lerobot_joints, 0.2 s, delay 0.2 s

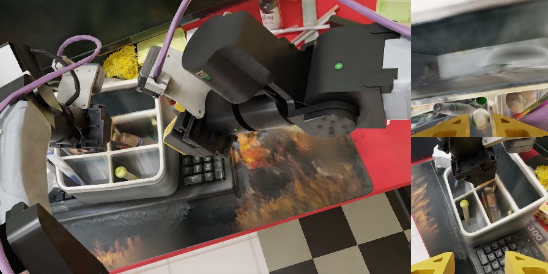R joints 63 83 74 -23 6 1, 214 134 274, 47 71 -53, 84 -53 3, 29. L joints 12 83 66 -49 9 32, 334 294 152, 43 -7 -90, -35 -93 -9, 11. Camera -110 45 735, 53 11 -84, -21 -94 -26
{"right_j1.pos": 63.2, "right_j2.pos": 82.6, "right_j3.pos": 73.6, "right_j4.pos": -23.2, "right_j5.pos": 5.5, "right_j6.pos": 1.2, "right_grip.pos": 31, "left_j1.pos": 12.1, "left_j2.pos": 83.2, "left_j3.pos": 66.1, "left_j4.pos": -48.9, "left_j5.pos": 9.0, "left_j6.pos": 31.8, "left_grip.pos": 12}

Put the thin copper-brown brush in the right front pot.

{"right_j1.pos": 63.2, "right_j2.pos": 82.6, "right_j3.pos": 73.6, "right_j4.pos": -23.2, "right_j5.pos": 5.5, "right_j6.pos": 1.2, "right_grip.pos": 30, "left_j1.pos": 12.8, "left_j2.pos": 82.5, "left_j3.pos": 70.8, "left_j4.pos": -53.7, "left_j5.pos": 10.3, "left_j6.pos": 31.9, "left_grip.pos": 0}
